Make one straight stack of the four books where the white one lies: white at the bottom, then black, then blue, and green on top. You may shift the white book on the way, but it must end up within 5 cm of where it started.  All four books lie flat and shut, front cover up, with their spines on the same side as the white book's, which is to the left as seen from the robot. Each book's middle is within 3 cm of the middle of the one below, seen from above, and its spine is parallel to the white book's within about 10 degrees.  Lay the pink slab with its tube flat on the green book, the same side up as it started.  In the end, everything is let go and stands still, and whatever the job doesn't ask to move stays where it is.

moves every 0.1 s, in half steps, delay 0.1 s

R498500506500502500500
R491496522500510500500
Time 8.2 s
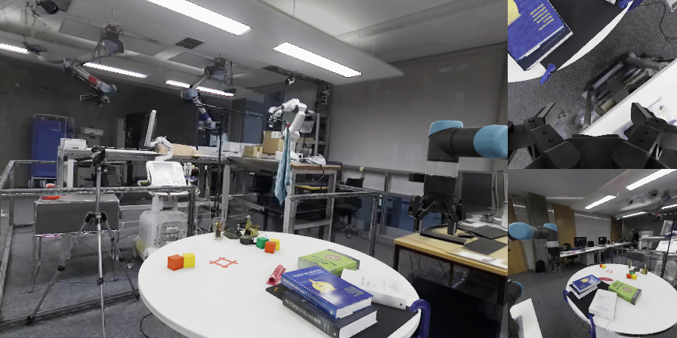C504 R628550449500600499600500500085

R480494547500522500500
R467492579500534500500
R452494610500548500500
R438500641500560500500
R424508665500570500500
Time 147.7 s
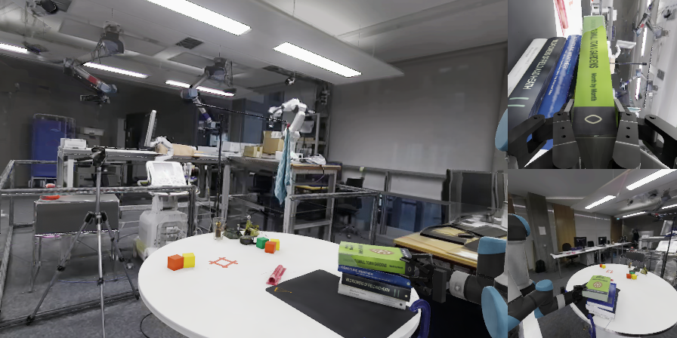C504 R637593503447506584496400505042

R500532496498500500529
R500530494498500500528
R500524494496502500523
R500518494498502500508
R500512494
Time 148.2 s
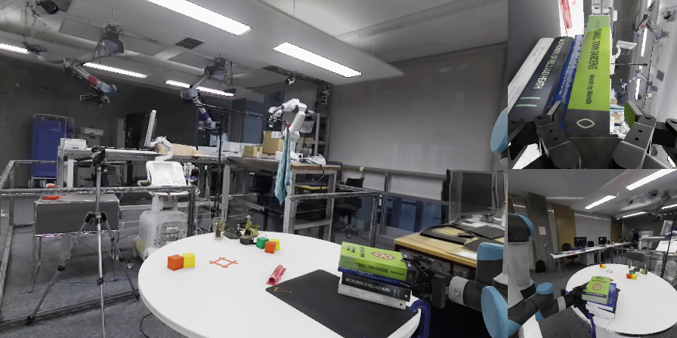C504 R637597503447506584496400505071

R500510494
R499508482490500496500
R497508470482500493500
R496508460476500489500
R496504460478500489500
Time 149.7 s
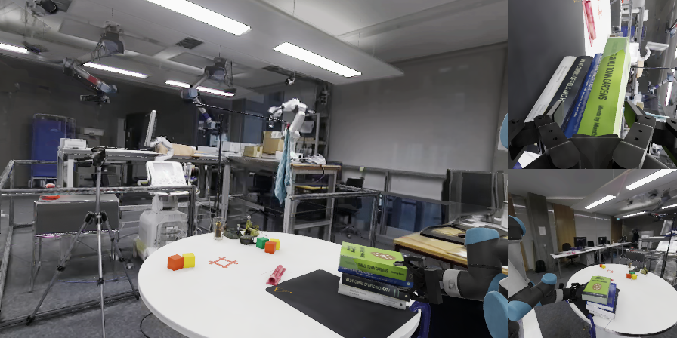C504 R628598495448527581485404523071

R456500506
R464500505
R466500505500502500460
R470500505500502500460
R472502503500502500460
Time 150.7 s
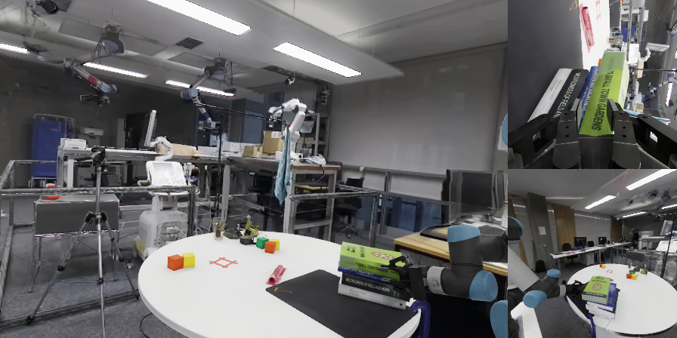C504 R618598497449527582485404523025

R484502503500500500482
R486502503
R488502502
R490502502
R492502502
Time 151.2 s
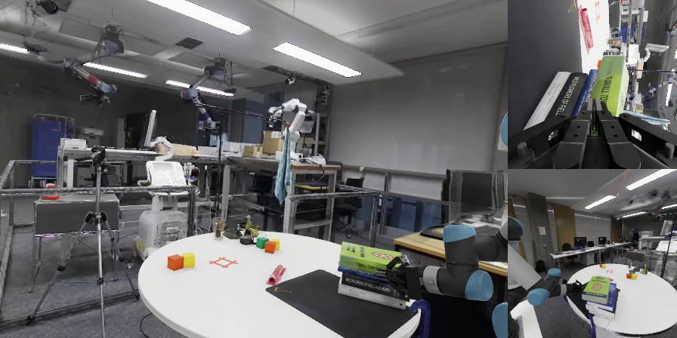C504 R616598497449527582485404522002

R492502502
R492502502
R492502500
R492502500
R492502500
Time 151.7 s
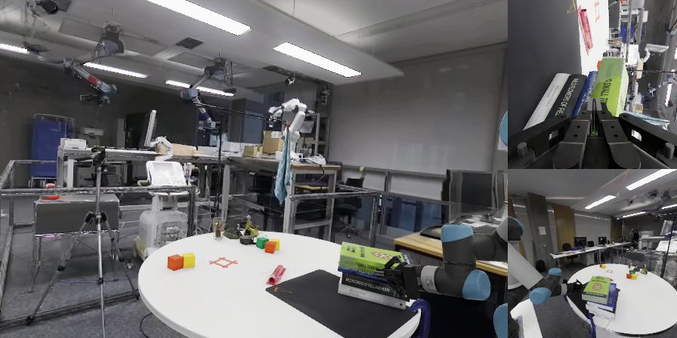C504 R614598498449527582485404522002

R492502500
R492502500
R492502502
R494504502
R494504502
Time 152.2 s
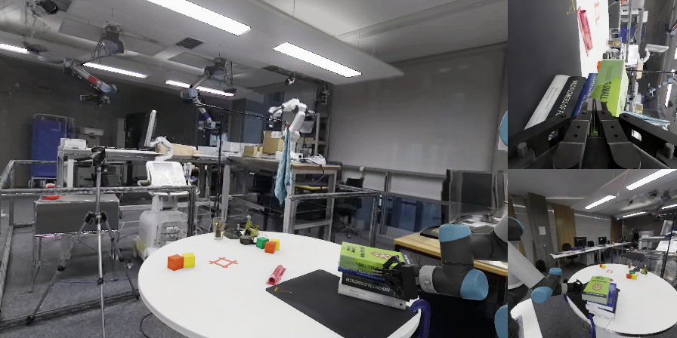C504 R613598498449527582485404522002

R496504500
R496502500
hold
hold
hold
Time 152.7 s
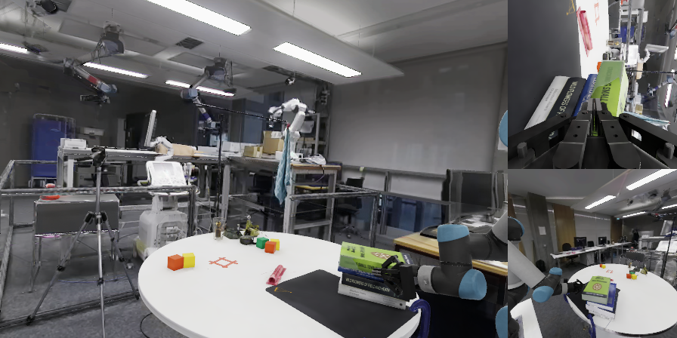C504 R612598498449527582485404522002

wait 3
R502502504
R504502510
R507502516
R509500520
R509500522
R509500522
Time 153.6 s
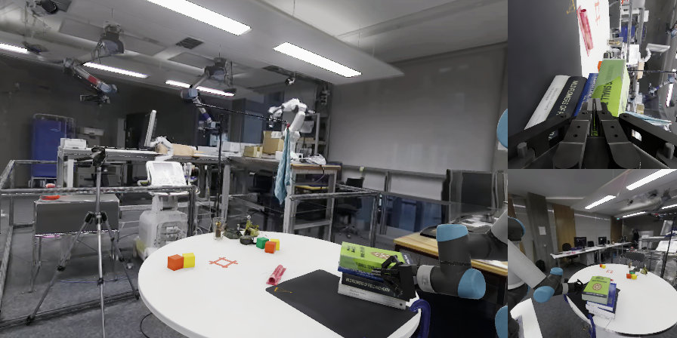C504 R613598500449527581486404523002

R509500524
R511500524
R511500524
R511500524
R511500524
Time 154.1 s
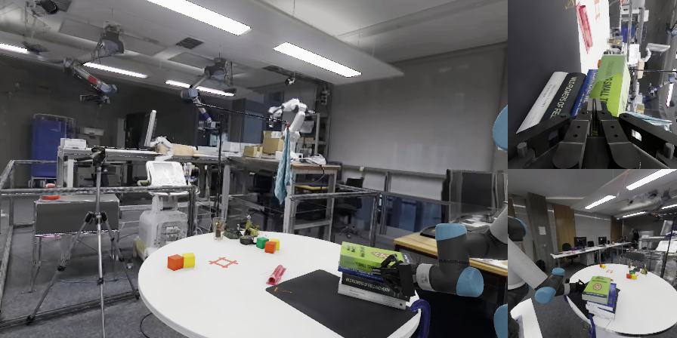C504 R614598503448527581486404523002

R511500526
R513500526
R513500526
R513498526
R513500526
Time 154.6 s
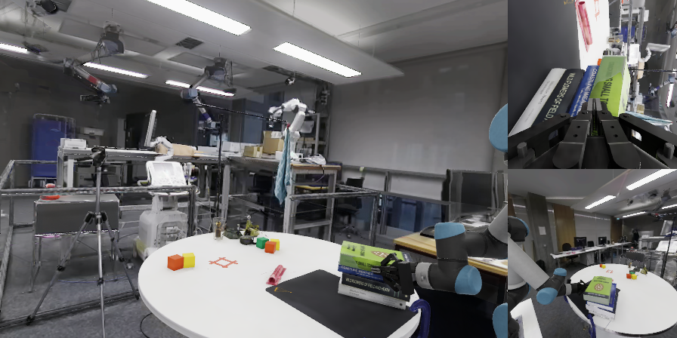C504 R615598506448527581486404523002

R513500526
R513500526
R513500526
R513500526
R513498526
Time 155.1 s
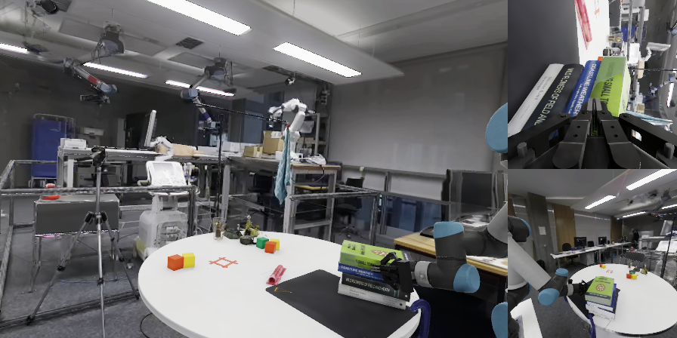C504 R616599509448527581486404523002

R513498526
R511498522
R509500516
R508500512
R506500508
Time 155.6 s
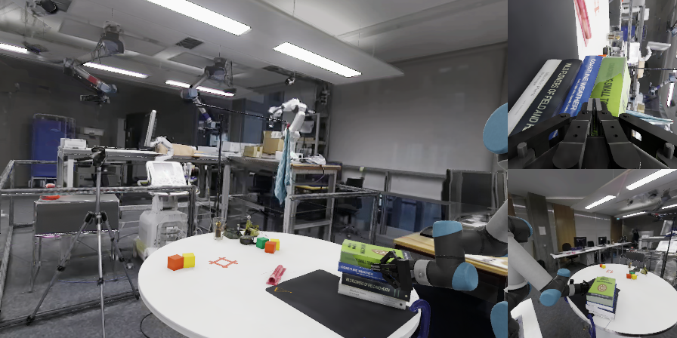C504 R617599512448527581486404523002

R502498494
R497498482
R493498472
R491486474500500500540
R491474478500500500540
R493464484500500500540
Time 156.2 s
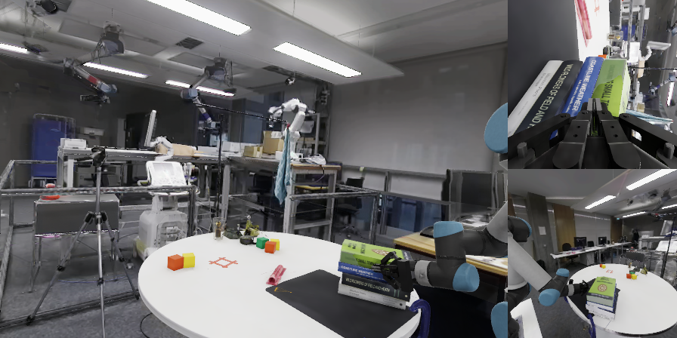C504 R617598510449527581486404523002

R495456486500500500540
R496452488500500500540
R496448490500500500539
R496450492500500500528
R496450494502500500528
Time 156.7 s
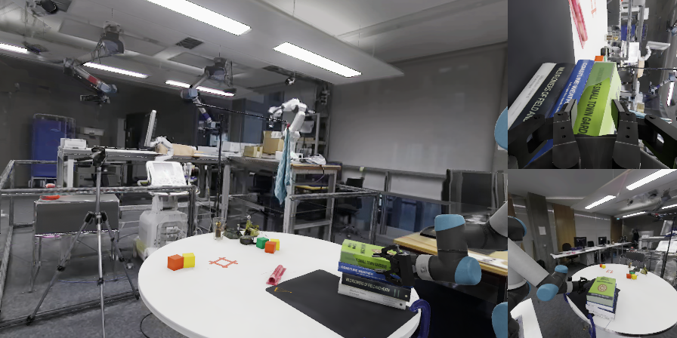C504 R616592508449528581486404524054

R496448494502500500516
R496448494
R496446494
R498446492
R498446492
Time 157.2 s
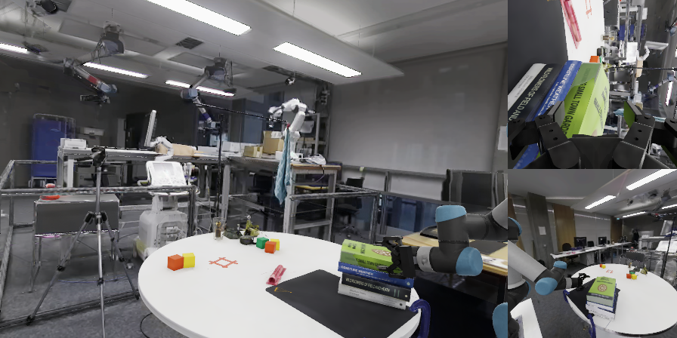C504 R616585507449528582485404524070

R498450494
R498462494
R498472496
R498482496
R498490498
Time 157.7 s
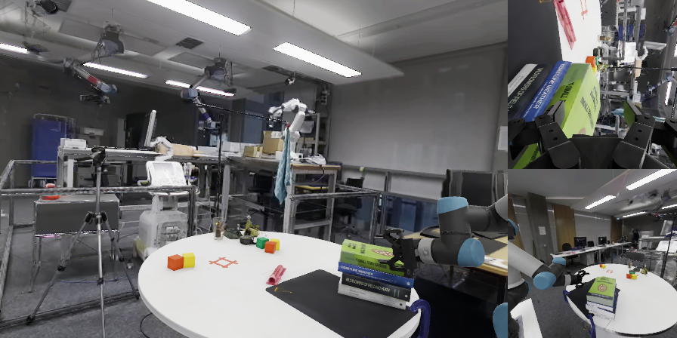C504 R616579507449528582485404524070

R498492498
R498494498
R498496498
hold
hold
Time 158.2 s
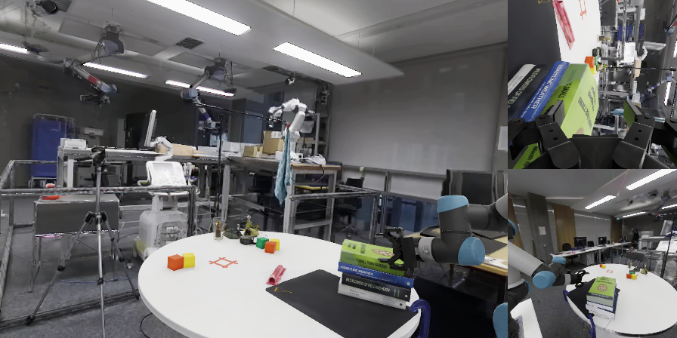C504 R616578507449527582485404523070

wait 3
R496498504500498500500
R485488515504492500500
R465472529510482502500
R442452546516470501500
R418432563524458501500
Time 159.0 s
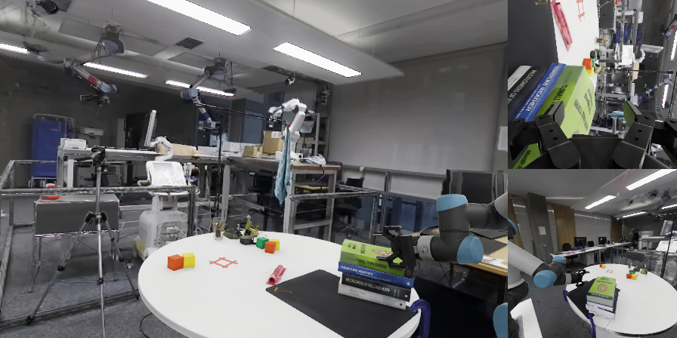C504 R614577508447526581485403521070

R397414574532446501500
R379400581540436500500
R367392579548428500500
R361388574554420500500
R358392564560412498500
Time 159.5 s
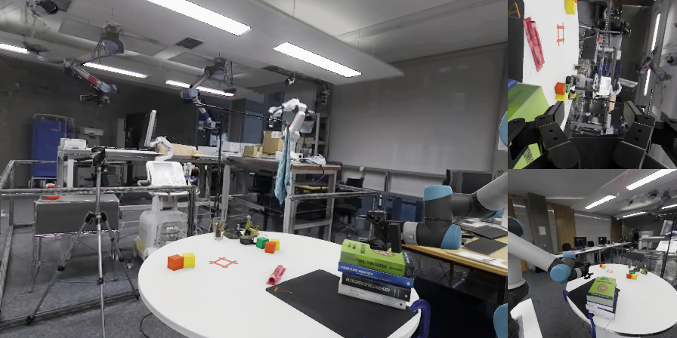C504 R598563519426512566483401499070

R364402551566408495500
R373418539570404493500
R389438524572402493500
R406460514574402491500
R424484503576402489500
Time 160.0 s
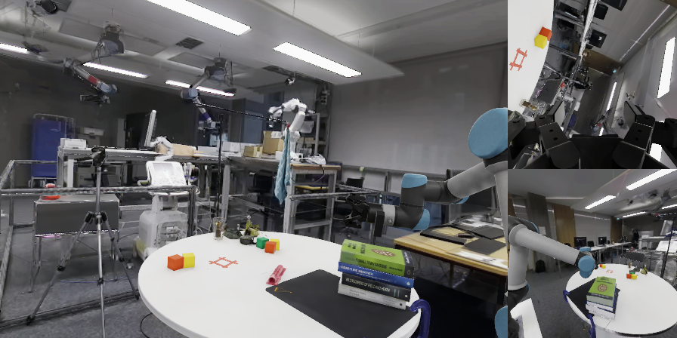C504 R577547527402498520493411456070

R444508498574404489500
R464528495572406487500
R482546495570412487500
R498560496564418487500
R510568500560424488500
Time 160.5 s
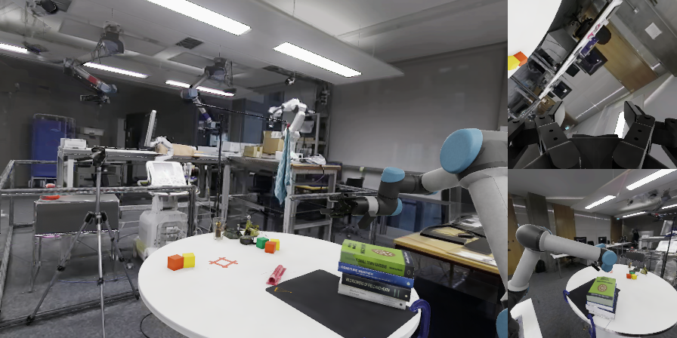C504 R569549526404505472517433428070

R516570503552434490500
R520568507544444490500
R520560509536454493500
R516546507526468495500
R512532506516478495500
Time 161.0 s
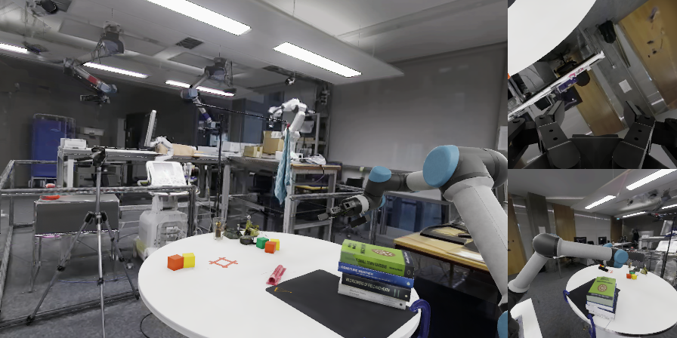C504 R571557526416519449536449422070

R508522504508488498500
R504514502504494498500
R502510502
R500508502
R500506502
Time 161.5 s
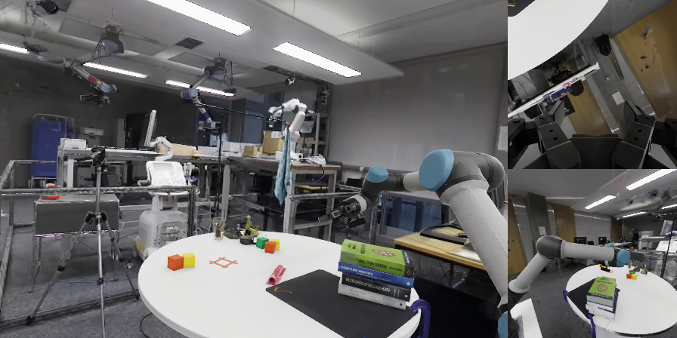C504 R573560527420523444541453422070

R500504502
hold
hold
R498504496502496500500
R494516488508488498500
R485538477520476493500
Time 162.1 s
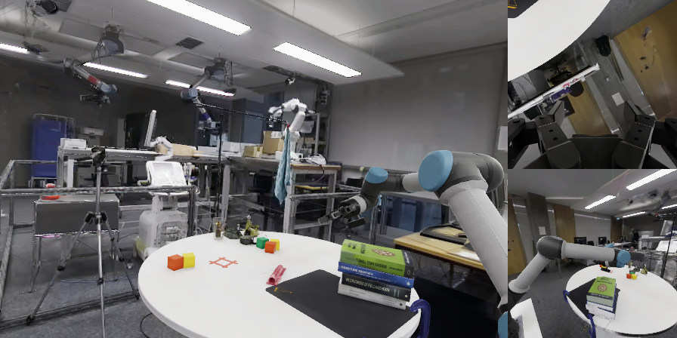C504 R573561527421523444541453422070

R477566467534460489500
R469596463547446484500
R463624465561432480500
R457648478575422473500
R450666500587416469500
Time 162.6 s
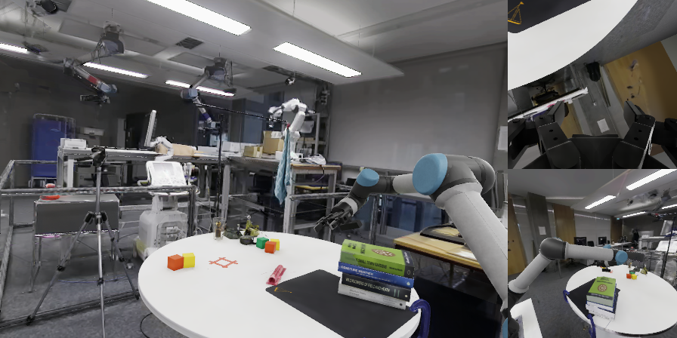C504 R568574522439542433558466426070

R443674526597412462500
R432670557606414460500
R419654587612418458500
R406630612616426459500
R391600626617434461500
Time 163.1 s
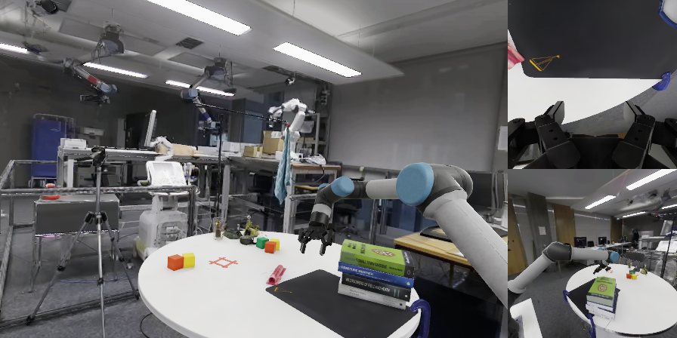C504 R560597526477580444581484444070

R381566631615444465500
R375534625609454470500
R376508613599464474500
R386488595587474481500
R403478572571482485500
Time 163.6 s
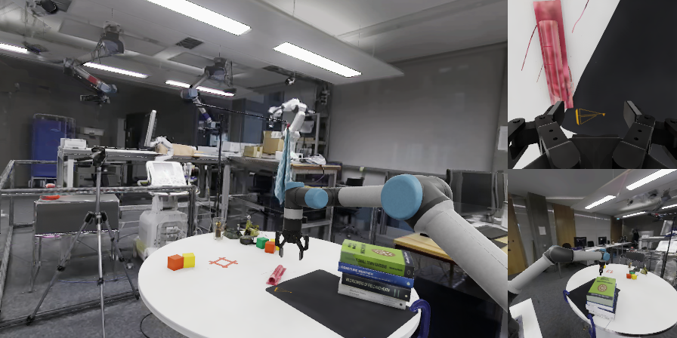C504 R543608544503600495593495464070

R428478551554488492500
R453482530534492495500
R473488517520496497500
R486492509510498498500
R494496504
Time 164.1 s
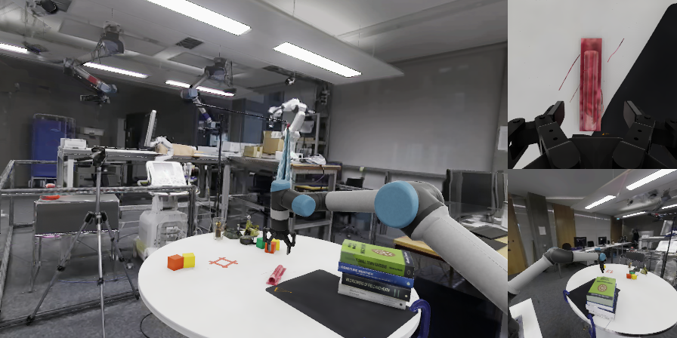C504 R533606552507597522595499470070

hold
hold
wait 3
R500512502
R502524504
R502534508
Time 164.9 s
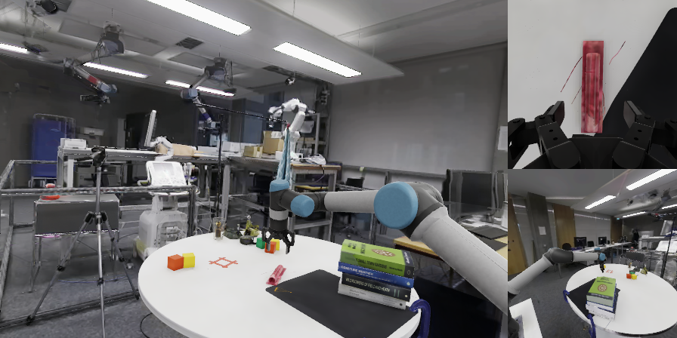C504 R533606553508597523595499470070

R504542510
R506548510
R506550512
R506542510
R508544510
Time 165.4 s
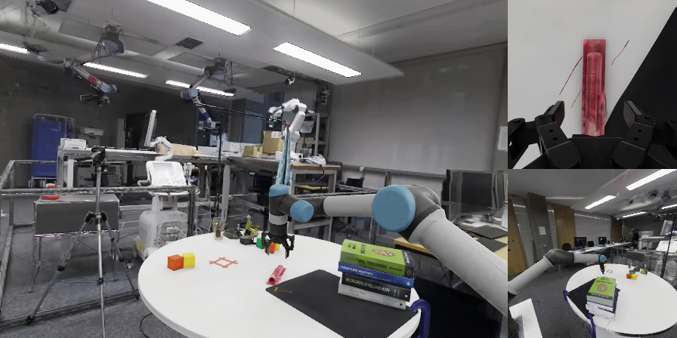C504 R533611554508597524595500470070

R508544510
R508548510
R508550512
R508552512
R508554512
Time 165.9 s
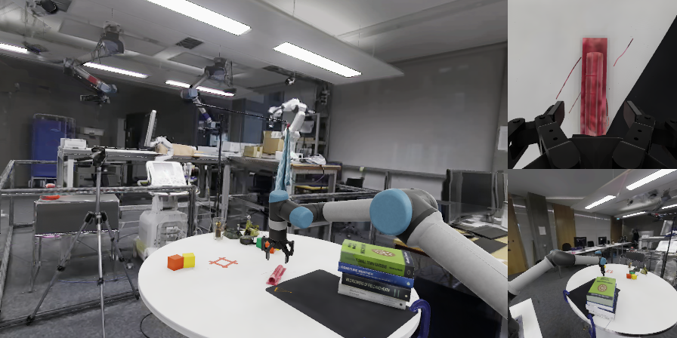C504 R533618555508597524595500470070

R508542510
R508542510
R508544510
R508546510
R508550512
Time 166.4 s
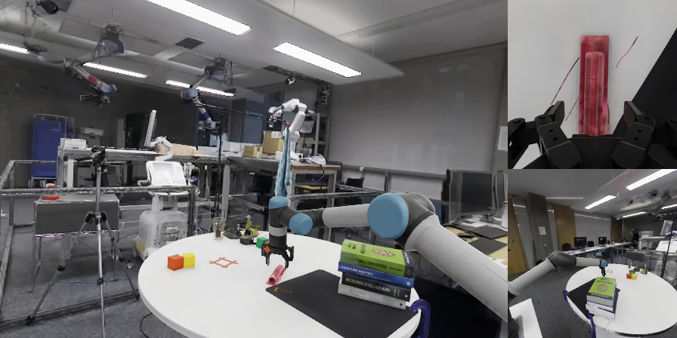C504 R534624557508597524595500470070

R508552512
R509552514
R506540512
R504528508
R504516506
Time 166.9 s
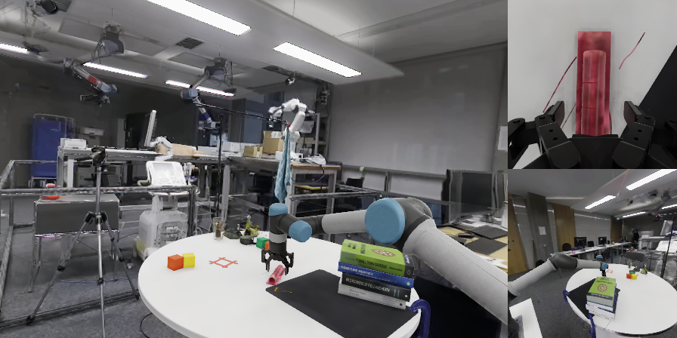C504 R534630558508597523595499470070

R504508504
R504504504
R504502504500500502460
R504502502500500502460
R502502502500500502460
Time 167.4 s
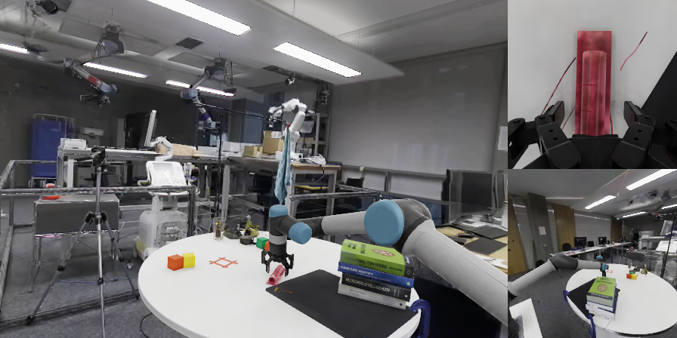C504 R534632558508597523595500470070

hold
R500498500500500500460
R502492498500500500460
R502492498500500500460
R502494498500500500460
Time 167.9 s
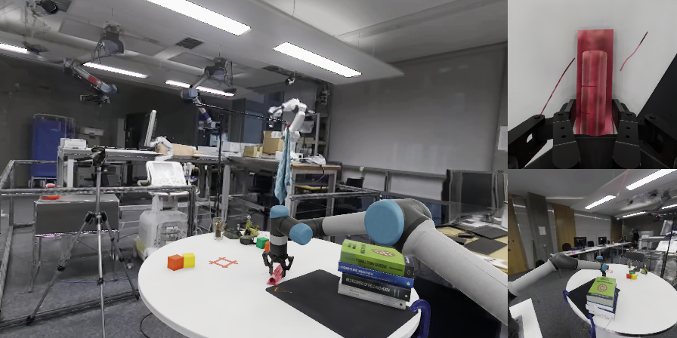C504 R535632559507597523595500470042

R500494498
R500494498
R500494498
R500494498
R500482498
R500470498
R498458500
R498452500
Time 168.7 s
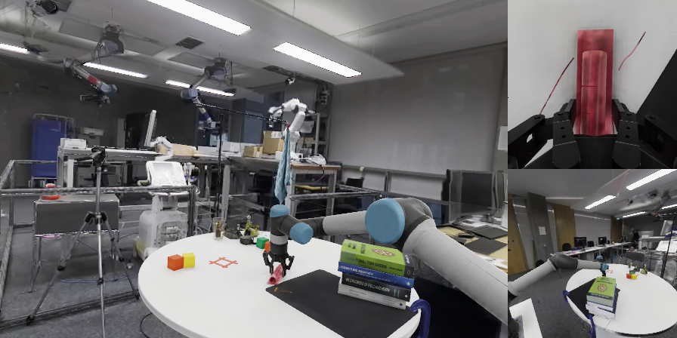C504 R535631558507597523595500470042

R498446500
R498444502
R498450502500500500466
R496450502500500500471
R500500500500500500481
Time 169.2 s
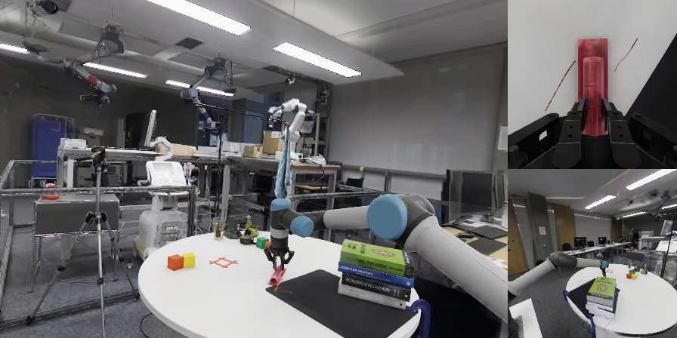C504 R535624558508597523595500470003

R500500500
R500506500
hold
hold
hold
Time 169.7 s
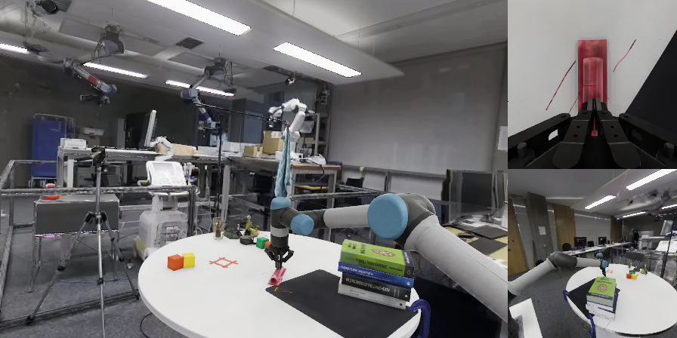C504 R535624558508597522595499470002

hold
hold
R498498502500500500540
R498498502500500500540
R500500500500500500540
R500500500500500500540
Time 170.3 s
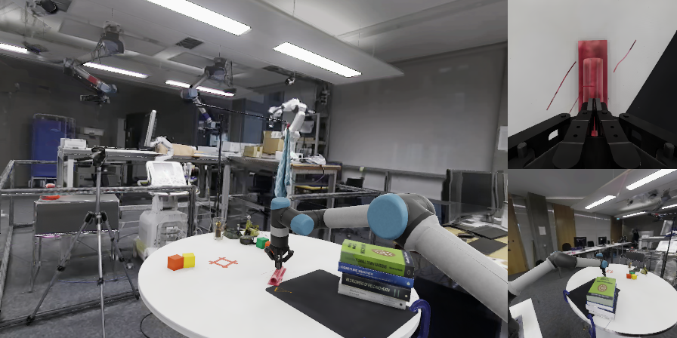C504 R535624558507597523595500470015

R500502500500500500540
R500504500500500500525
R500504500500500500513
R500504500500500500513
hold
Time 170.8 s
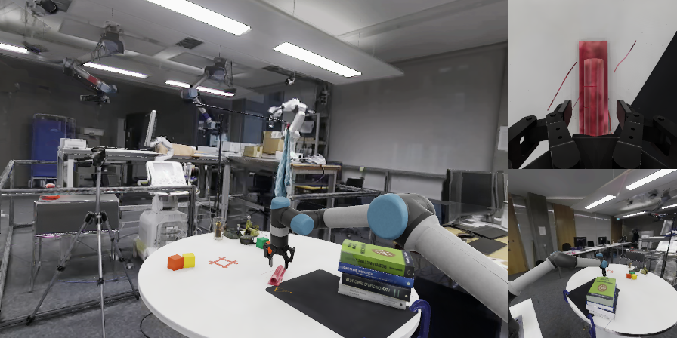C504 R535623558507597523595500470055

hold
R502504498
R502504498
hold
hold
hold
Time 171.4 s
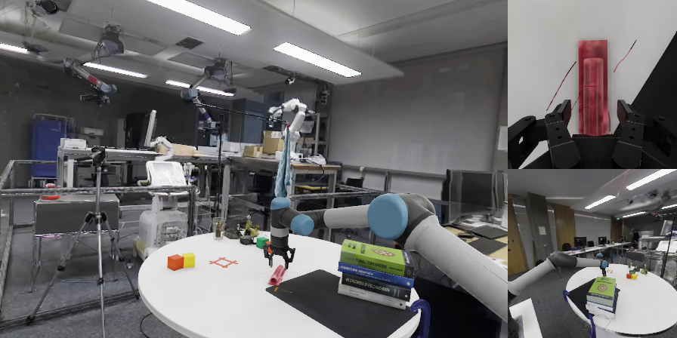C504 R535624558507597523595500470055

hold
R498502500
R498508500
R498512500
R496516498
R496518498
R496518496
R496516496
R496516496
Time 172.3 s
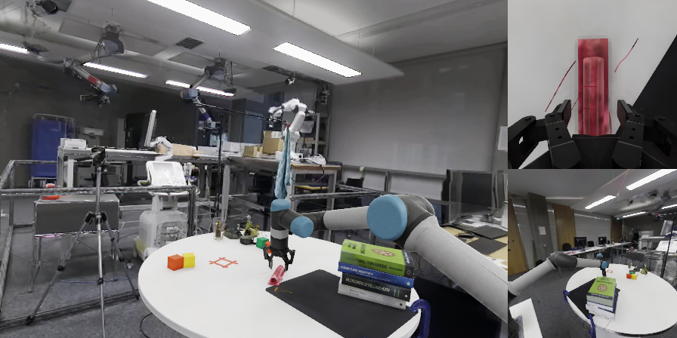C504 R535626558507597523595500470055

R496516496
R496516496
R496514496
R496514494
R496512494
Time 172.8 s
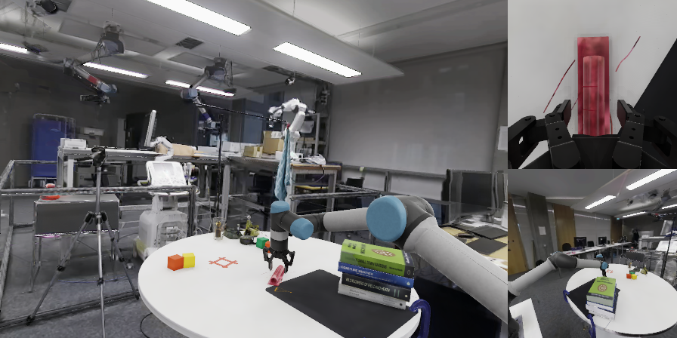C504 R535628558507597523595500470055

R496512494
R496512494
R496512496
R496514496
R496514496
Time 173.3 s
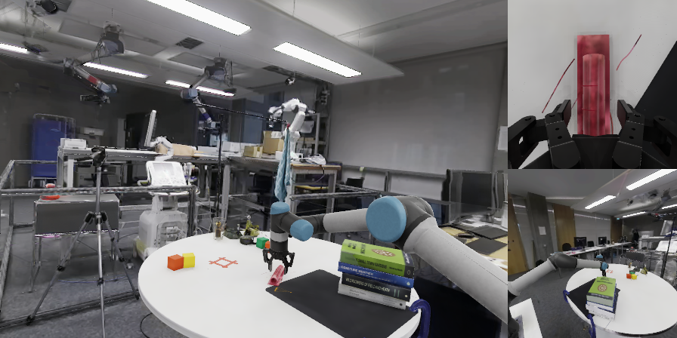C504 R535629558507597523595500470055

R496512496
R494512494
R494510494
R496508494
R496508496
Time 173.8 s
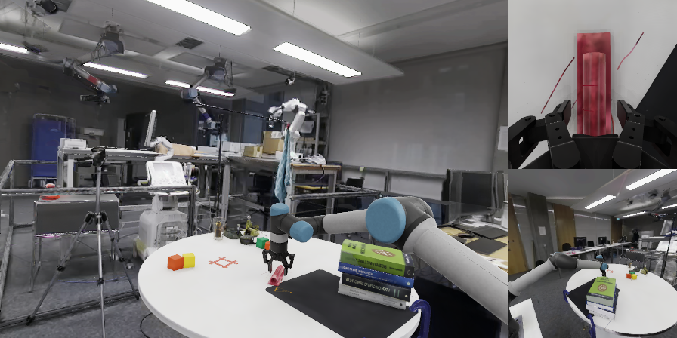C504 R535630558507597523595500470055

R496506496
R496504496
R498502498500498500460
R498500500500498500460
R500498500500500500460
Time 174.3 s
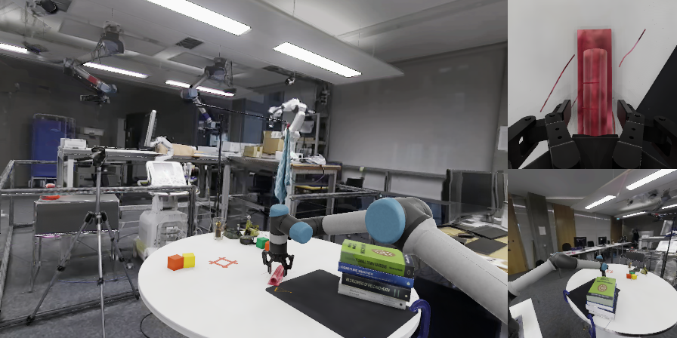C504 R534631557507597523595500470055

hold
R500500500500500500460
R504498496500500500467
R504498496500500500469
R504498496500500500469
